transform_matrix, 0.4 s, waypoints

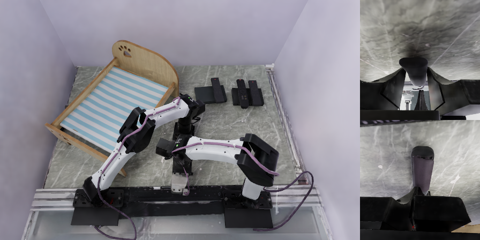R 145 -38 54, 0 -1 -100, 5 100 -1, 0. L 231 -37 18, -24 3 -97, -12 -99 0, 41. Camera -168 -15 958, 50 -1 -86, 1 -100 2
right matrix: -0.999 0.046 -0.003 0.145 0.046 0.999 -0.014 -0.038 0.002 -0.015 -1.000 0.054; gripper: 0.000
left matrix: 0.964 -0.120 -0.238 0.231 -0.116 -0.993 0.030 -0.037 -0.240 -0.001 -0.971 0.018; gripper: 0.041

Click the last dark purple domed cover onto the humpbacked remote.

right matrix: -0.999 0.046 0.001 0.140 0.046 0.999 0.007 -0.034 0.000 0.007 -1.000 0.066; gripper: 0.001
left gripper: 0.000
